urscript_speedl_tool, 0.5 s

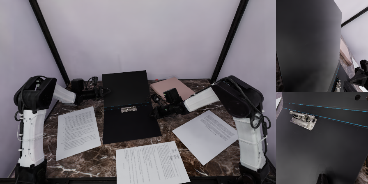R 62 642 558, -71 64 29, 67 50 55, 0. L -212 581 699, 84 26 47, 47 -77 -44, 61. Camera 657, -2 64 77, 100 2 0

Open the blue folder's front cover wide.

speedl(in_tool([0.000, -0.001, 0.000, 0.00, 0.00, 0.00]), a=5) # right
rq_move(255) # right
speedl(in_tool([0.002, 0.000, 0.000, 0.01, 0.02, 0.01]), a=5) # left
rq_move(95) # left
